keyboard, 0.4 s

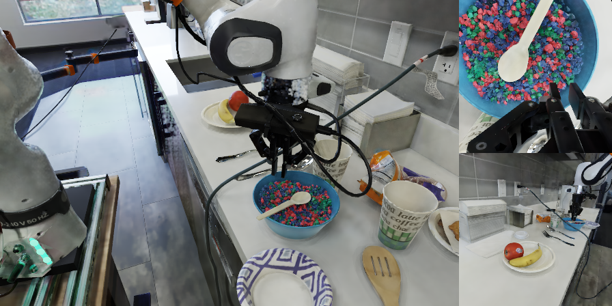R 93 387 518, 0 100 0, -91 0 42, 17. Camera 485, -2 55 84, 100 4 0

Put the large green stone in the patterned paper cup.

> a2 f24 s8
